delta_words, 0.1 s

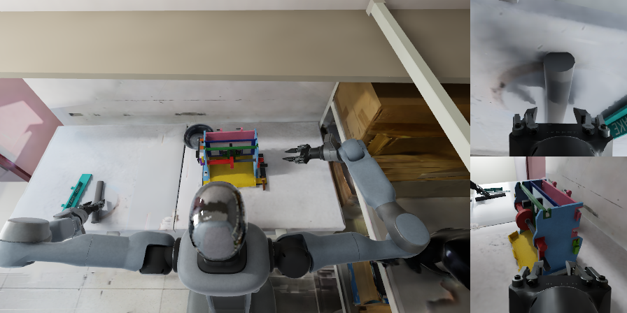R 230 952 650, -78 55 30, 36 0 93, 39. L -715 1161 513, -13 71 69, -98 0 -19, 64. Camera 1177, -1 83 56, 100 1 0

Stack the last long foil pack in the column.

R right 0 open 1 L right 0 close 6
